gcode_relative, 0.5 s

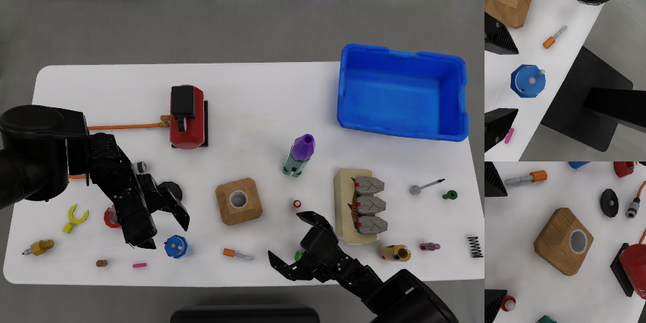R 354 -86 41, 45 55 -71, 77 -63 0, 104. L 342 159 137, -44 -25 -87, -50 87 0, 67. Camera 302 -1 849, 27 1 -96, 0 -100 -1

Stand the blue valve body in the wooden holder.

T1 G91 G1 X0.3 Y-0.1 Z0.0
T2 G91 G1 X-12.2 Y-7.3 Z-22.8 A-0.1 B0.1 C0.2 S66.4
